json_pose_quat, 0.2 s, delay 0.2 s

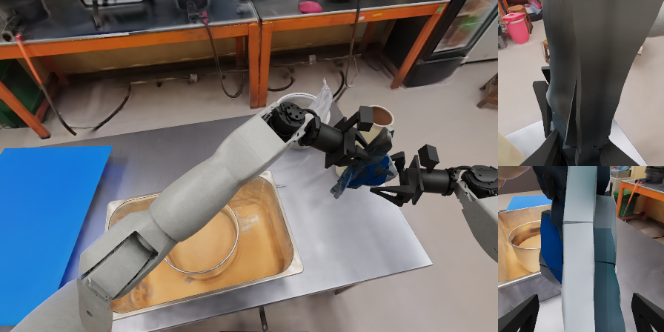R 491 -254 308, 23 95 -21, 97 -24 -1, 74. L 496 -209 387, -19 -92 -35, -97 22 -5, 24. Base. Head 0 55. Camera 161 59 832, 57 0 -82, 0 -100 -1
{"right": {"position": [0.491, -0.254, 0.308], "rotation": [0.390, -0.615, -0.476, -0.493], "gripper": 0.074}, "left": {"position": [0.496, -0.209, 0.387], "rotation": [0.433, 0.501, -0.649, 0.374], "gripper": 0.024}, "base": [0.000, 0.000, 0.000], "head": [0.000, 0.968]}

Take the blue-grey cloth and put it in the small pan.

{"right": {"position": [0.493, -0.253, 0.309], "rotation": [0.388, -0.615, -0.477, -0.493], "gripper": 0.000}, "left": {"position": [0.496, -0.209, 0.386], "rotation": [0.433, 0.499, -0.650, 0.375], "gripper": 0.000}, "head": [0.000, 0.969]}
